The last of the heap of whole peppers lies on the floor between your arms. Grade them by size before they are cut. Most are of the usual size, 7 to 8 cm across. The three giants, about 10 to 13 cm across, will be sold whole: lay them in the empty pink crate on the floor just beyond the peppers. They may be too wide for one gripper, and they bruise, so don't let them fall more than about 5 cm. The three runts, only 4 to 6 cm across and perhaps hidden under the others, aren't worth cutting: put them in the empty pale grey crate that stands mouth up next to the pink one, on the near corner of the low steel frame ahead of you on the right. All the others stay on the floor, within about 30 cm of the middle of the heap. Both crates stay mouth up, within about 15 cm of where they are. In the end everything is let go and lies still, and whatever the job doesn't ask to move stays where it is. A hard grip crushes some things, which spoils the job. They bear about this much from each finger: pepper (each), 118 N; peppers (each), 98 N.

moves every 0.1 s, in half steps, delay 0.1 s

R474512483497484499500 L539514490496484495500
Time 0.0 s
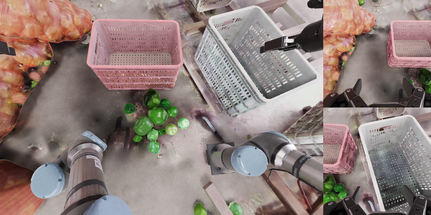C571 R607592337497588547599498510087 L389587320498587550600499506087

R446522469497468497500 L577526479491470490500
R409538445494446496500 L633544463484446482500
R381550429494428494500 L673558451478428478500
R362558418491414492500 L702566441474414473500
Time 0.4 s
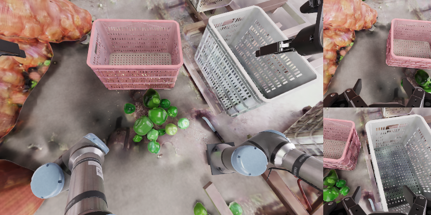C571 R601594334493589545598497521087 L398590318496589546598495517087

R352562411491406490500 L717570437474406471500
R349564408491400490500 L727574434471398469500
R348564406491398490500 L739578432471392467500
R350564405491398490500 L749582426468388466500
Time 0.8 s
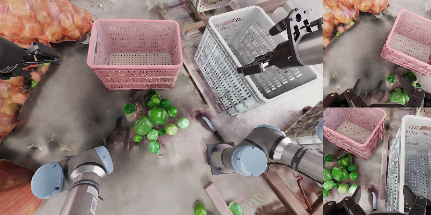C571 R584601324481591537583495556087 L419597313493593536587488547087

R352562405491400490500 L761584422466382465500
R354562406491402490500 L768586420464380465500
R355562408491402490500 L776590418463376464500
R357562409491406490500 L779590414461376464500
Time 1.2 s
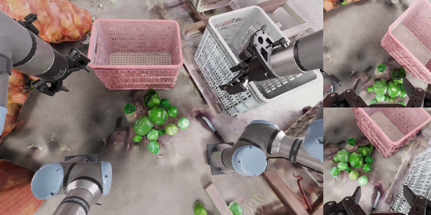C571 R566609313472593523553495585087 L441605307495597523564485575087

R358560411491408490500 L783592413461376464500
R368556416491414492500 L773588414464384465500
R376552420491420492500 L760584419465392469500
R402542437494438494500 L713568431471412476500
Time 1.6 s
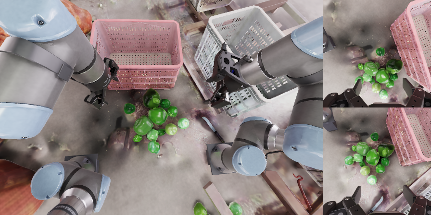C571 R549616303469595508517497599087 L467613300501599510527490596087

R426532452494454496500 L663552445477434482500
R453520471497472497500 L606534464486458488500
R474512483497484499500 L560518479492476494500
R487506492500492500500 L530510490497488497500
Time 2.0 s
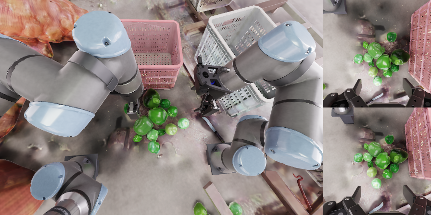C571 R539621296471596499495500600087 L490621293508600501495499600087

R492502496 L515504495497494499500
R495502497 L508502499
L504500501
hold
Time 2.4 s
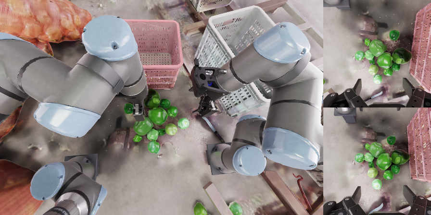C571 R538621296471596498493500600087 L491621292508600500493500600087

hold
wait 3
R483524487503512497500 L485526500505512496500
R464548474507522496500 L476552504509524495500
R437588453512538492500 L458590505515540489500
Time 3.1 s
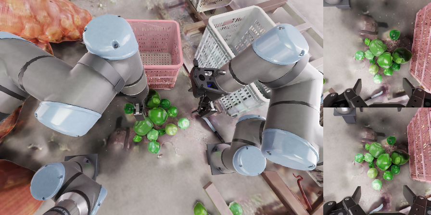C571 R537622295471596499494499600087 L491622293509600500494500600087

R413618438518552490500 L444620510521554487500
R396642426523562486500 L434642511524566484500
R388656418525568486500 L428656511526572483500
R382664414527572485500 L423664510527576481500
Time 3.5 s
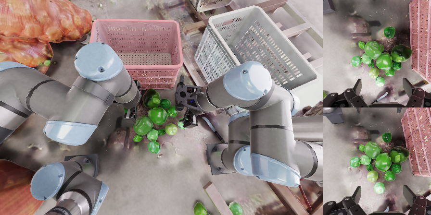C571 R526637288478597512517491598087 L484637294516599506518491598087

R381666412529574486500 L423668510527578481500
R383670411529574486500 L423670510527578481500
R383672411529574486500 L423672510527576481500
R388674414529570486500 L427672509528574483500
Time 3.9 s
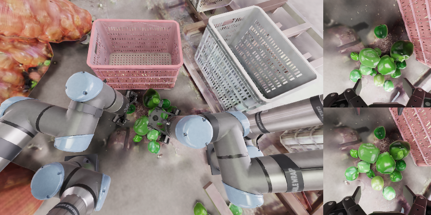C571 R514654279489596526542480589087 L476655295525596509543480588087

R391676415527568487500 L429672508526570483500
R408662429524556488500 L440660504523558486500
R427652442518544490500 L453648503517548488500
R449618460513530494500 L466614500512532492500
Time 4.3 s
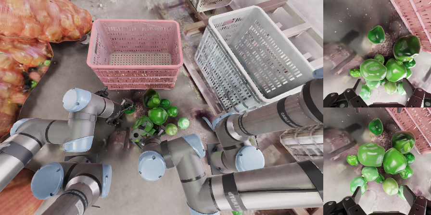C571 R501675269504593538563468571087 L468675297535593510565468569087

R466586473509520495500 L479582499509522495500
R481554485506512498500 L487552498505512496500
R489530491502508499500 L493530498504506499500
R494516496 L496516499
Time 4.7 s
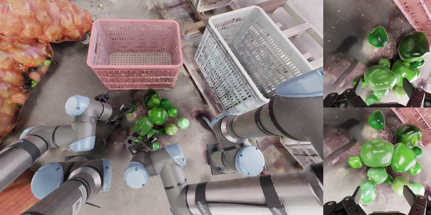C571 R496686265510591541569464563087 L465686297538592510571464560087

R497508497 L497508499
R497504499 L499504498
hold
hold
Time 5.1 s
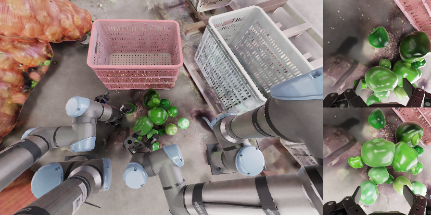C571 R496688265510591541570464562087 L465688297538592511572463559087

hold
hold
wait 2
R489526512502502493500 L503524503496500493500
R480552521503504484500 L509550508493498485500
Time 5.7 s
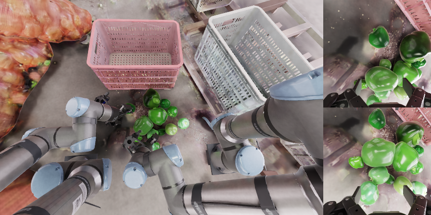C571 R495688265510591541570464562087 L465688296538592511571463559087

R481572531503504484500 L518568509493498485500
R484584537503504484500 L526580509493498485500
R495584537501504489500 L530580509497500490500
R503580537500502494500 L534578508498500494500
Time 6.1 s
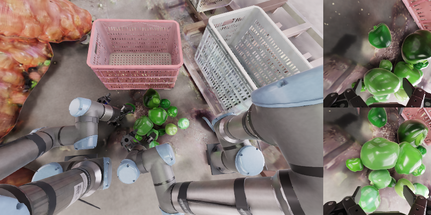C571 R493695268516589542569459560087 L466695298543590509569461561087

R509574535 L533572506
R512568532 L533568504
R514560529 L530560503
R512554525 L528552503
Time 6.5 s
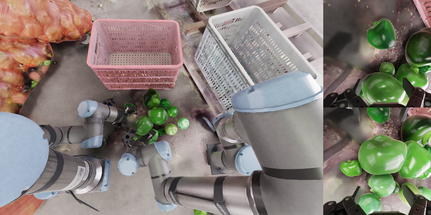C571 R494704272518589541568458560087 L470704298545589508568460561087

R512546524 L525546505
R511542520 L520540504
R510538518 L518538505
R510536518 L518536505
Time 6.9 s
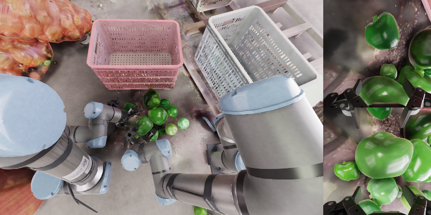C571 R495710275518589541568458560087 L473709299545589508568460561087

R509534516 L518534505
R509532516 L516532503
R509532516 L516532503
R509532516 L516532503
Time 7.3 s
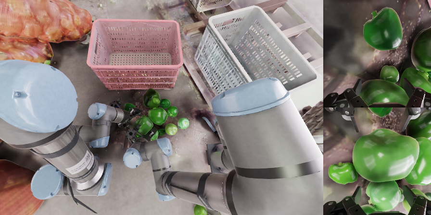C571 R496714276518589541568458560087 L475714299545589508568460561087

R507530517 L516530503
R507528517 L517528501
R502524518 L520522496
R498518520 L520518489
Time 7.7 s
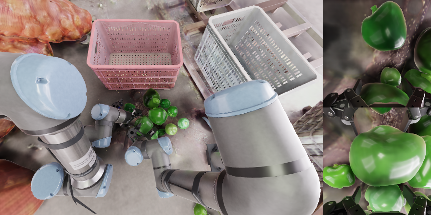C571 R496718279518589541568458560087 L477717299545589508568460561087

R492512521 L522510483
R488506521 L522504478
R488504516 L517502482
R491502511 L512500486
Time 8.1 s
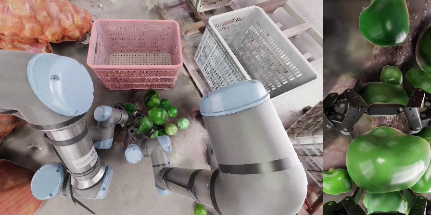C571 R496719281519589541568458560087 L480719298545589508568460561087

R496500508 L508500491
R497500505 L506500494
R497498503 L504500494
R497498503 L504502494
